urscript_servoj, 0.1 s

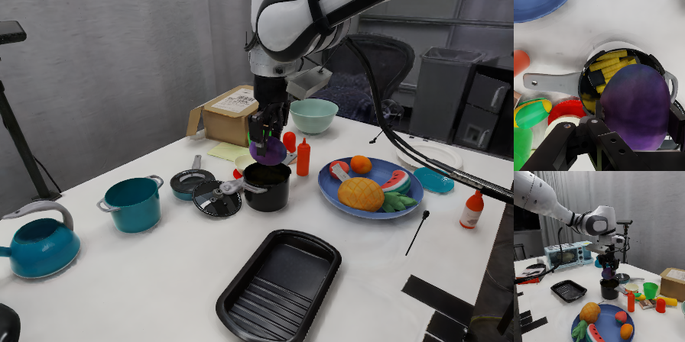R joints 7 39 -4 -79 5 120 -8, 734 63 152, 2 4 -100, -17 99 4, 58. Camera 315 577 500, 57 -63 -53, -75 -66 -2
servoj([0.1259, 0.6842, -0.0695, -1.3774, 0.0893, 2.0952, -0.1309])
rq_move(86)

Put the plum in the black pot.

servoj([0.1365, 0.7146, -0.0768, -1.3343, 0.0545, 2.0656, -0.0894])
rq_move(202)
